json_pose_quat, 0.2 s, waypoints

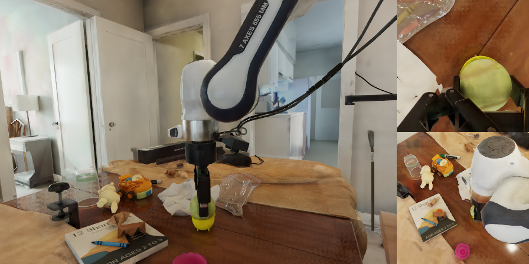R 499 146 53, 0 0 -100, -65 76 0, 63. Camera 200 554 297, 60 -80 -11, -80 -60 -3
{"arm": {"position": [0.499, 0.146, 0.053], "rotation": [0.000, -0.345, 0.939, -0.001], "gripper": 0.063}}

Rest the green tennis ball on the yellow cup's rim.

{"arm": {"position": [0.497, 0.147, 0.054], "rotation": [-0.001, -0.345, 0.938, 0.000], "gripper": 0.028}}
